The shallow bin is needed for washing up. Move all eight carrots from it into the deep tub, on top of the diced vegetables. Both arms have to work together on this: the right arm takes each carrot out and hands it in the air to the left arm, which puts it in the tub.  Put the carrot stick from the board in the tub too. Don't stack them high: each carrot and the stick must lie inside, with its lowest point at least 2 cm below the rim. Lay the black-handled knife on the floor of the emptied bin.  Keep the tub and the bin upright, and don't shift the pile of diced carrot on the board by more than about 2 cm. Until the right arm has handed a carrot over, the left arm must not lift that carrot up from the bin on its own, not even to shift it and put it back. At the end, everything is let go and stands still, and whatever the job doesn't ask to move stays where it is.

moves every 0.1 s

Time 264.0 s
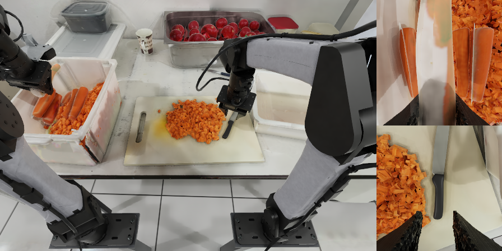C553 R537618351507599511591498458037 L397593352489596524599512495031

L497504498
L500502498
hold
hold
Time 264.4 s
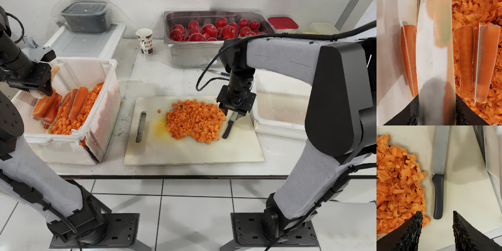C553 R537618351507599511591498458037 L397594352488597523599513495031

hold
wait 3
R500512499 L501509500
R500523499 L501519500
R500523498 L501517501
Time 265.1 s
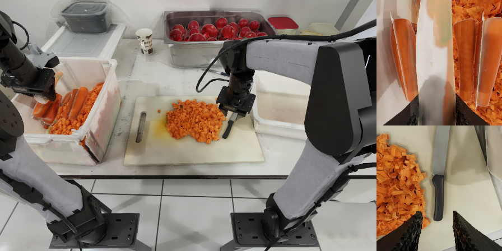C553 R537620351507599510591498458037 L397599351490597520599511495031

R500527497500499500500 L499510503
R499525499 L497503506504500502490
R499524499 L498503504504500501490
R499522499 L499504502503500501490
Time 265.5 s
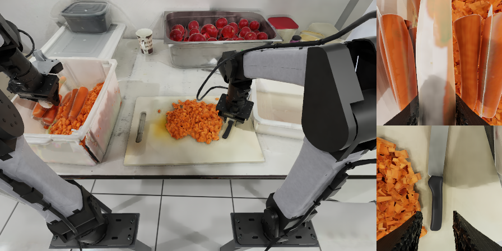C553 R537626350507599510591497458037 L397603351490597521599512495031

R498520500 L499504502503500501490
R498518499 L499504502503500501490
R499514498 L499500502503500501490
R499513498 L499496502503500501490
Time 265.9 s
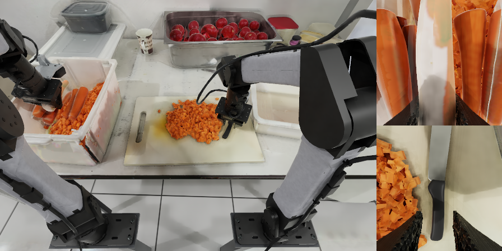C553 R537630351507599511591498459037 L397607351490597521599512495031

R499513497 L499493502503500501490
R499516496 L499493501
R499517495 L500493501
R499513496 L500494500
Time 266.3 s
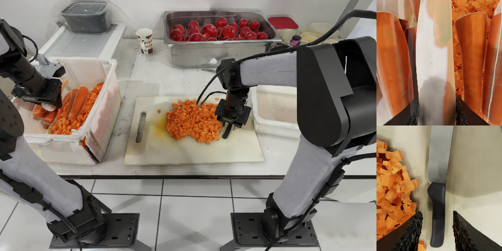C553 R537633351507599511591498459037 L397606352489597522599512496031

R499510496 L500494500
R499507497 L500495500
R500507496 L500497500
R500507495
